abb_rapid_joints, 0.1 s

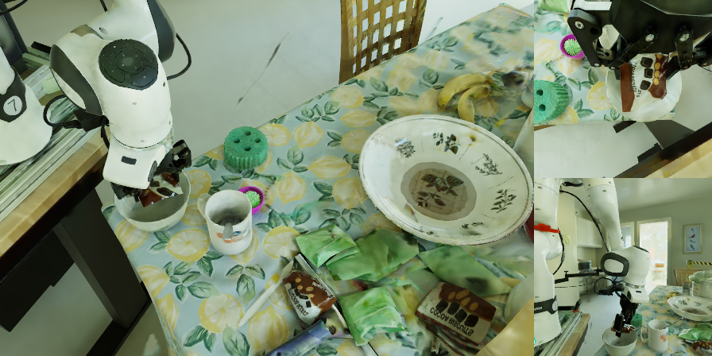R joints -2 10 6 -160 18 158 15, 312 28 86, -20 12 -97, -50 -87 -1, 74. Camera 729 -345 749, -28 57 -77, 90 44 0
MoveAbsJ [-2.4,9.6,5.5,-159.9,18.5,157.9,15.1], vmax, fine, tool0;
g_MoveTo 73.8;

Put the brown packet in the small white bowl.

MoveAbsJ [-2.4,9.5,5.2,-160.2,18.2,158.1,15.2], vmax, fine, tool0;
g_MoveTo 73.0;
